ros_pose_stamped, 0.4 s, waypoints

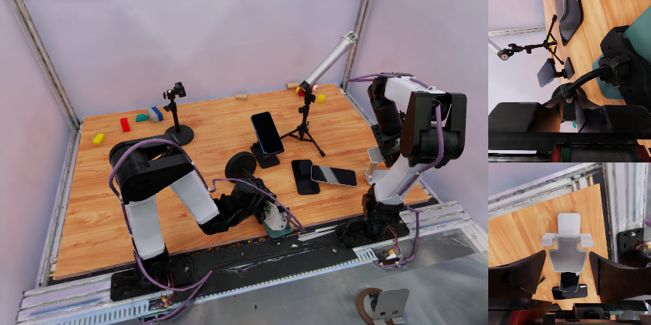R 185 -426 115, -14 -49 -86, -96 27 0, 85. L 188 -24 69, 58 -72 -38, -24 30 -93, 20. Camera -403 163 779, 69 -16 -70, -23 -97 0
right_pose: {position: {x: 0.1851, y: -0.4260, z: 0.1146}, orientation: {x: 0.583, y: -0.768, z: 0.160, w: 0.211}}
right_gripper: {position: 0.0847}
left_pose: {position: {x: 0.1882, y: -0.0243, z: 0.0685}, orientation: {x: -0.274, y: 0.784, z: -0.526, w: 0.184}}
left_gripper: {position: 0.0197}

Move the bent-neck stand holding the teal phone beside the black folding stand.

right_pose: {position: {x: 0.1851, y: -0.4260, z: 0.1146}, orientation: {x: 0.583, y: -0.768, z: 0.160, w: 0.212}}
right_gripper: {position: 0.0855}
left_pose: {position: {x: 0.1932, y: -0.0221, z: 0.0843}, orientation: {x: -0.291, y: 0.788, z: -0.524, w: 0.143}}
left_gripper: {position: 0.0000}
